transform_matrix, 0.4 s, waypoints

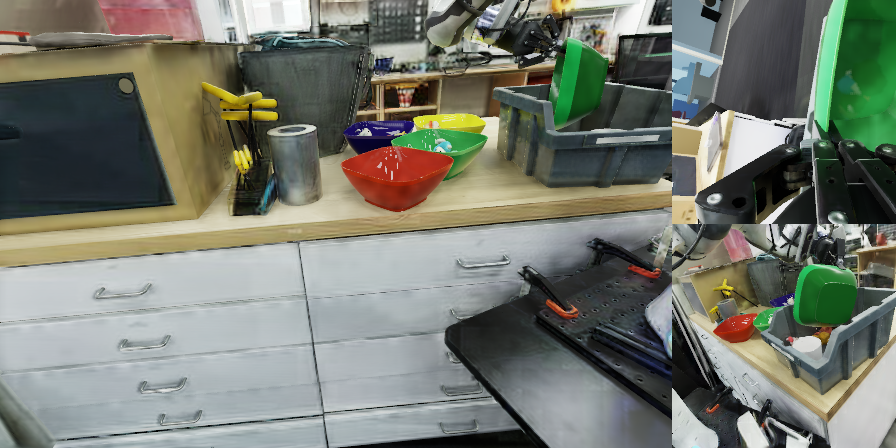R 504 -295 252, -78 -51 -36, 6 51 -86, 3. Camera -95 569 301, 82 -32 -47, -40 -91 -7
matrix: -0.621 0.063 -0.781 0.504 0.693 0.509 -0.510 -0.295 0.366 -0.858 -0.359 0.252; gripper: 0.003

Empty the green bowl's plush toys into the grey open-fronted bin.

matrix: -0.615 -0.049 -0.787 0.517 0.697 0.433 -0.572 -0.290 0.369 -0.900 -0.232 0.258; gripper: 0.000
